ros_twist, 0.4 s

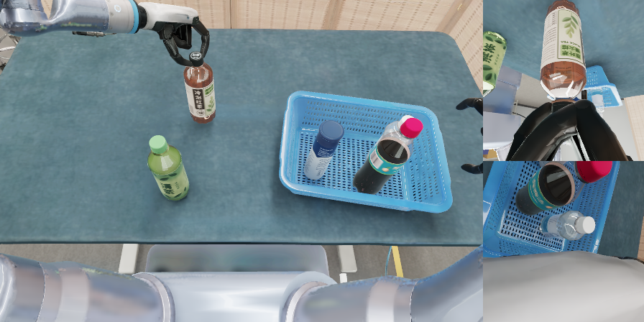R 317 -399 216, 47 32 -83, 83 18 53, 96, tips -16 77 132, -24 158 132, -27 83 82, -42 84 70, -57 82 62. L 500 103 207, -43 -56 -71, 80 -60 -1, 29, tips 15 98 114, 34 125 133, 32 80 79, 45 82 66, 61 82 59. Camera -12 -8 666, 51 1 -86, 4 -100 1

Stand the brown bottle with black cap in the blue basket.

right_twist: {linear: {x: 0.000, y: 0.000, z: 0.000}, angular: {x: 0.00, y: 0.00, z: 0.00}}
right_gripper: {position: 0.096}
right_thumb: {thumb_x: 0.000, thumb_y: 0.000, thumb_z: 0.000}
right_index: {index_x: 0.000, index_y: 0.000, index_z: 0.000}
right_middle: {middle_x: 0.000, middle_y: 0.000, middle_z: 0.000}
right_ring: {ring_x: 0.000, ring_y: 0.000, ring_z: 0.000}
right_little: {little_x: 0.000, little_y: 0.000, little_z: 0.000}
left_twist: {linear: {x: -0.003, y: -0.117, z: 0.094}, angular: {x: 0.00, y: 0.00, z: 0.00}}
left_gripper: {position: 0.000}
left_thumb: {thumb_x: 0.000, thumb_y: 0.000, thumb_z: 0.000}
left_index: {index_x: 0.000, index_y: 0.000, index_z: 0.000}
left_middle: {middle_x: 0.000, middle_y: 0.000, middle_z: 0.000}
left_ring: {ring_x: 0.000, ring_y: 0.000, ring_z: 0.000}
left_little: {little_x: 0.000, little_y: 0.000, little_z: 0.000}
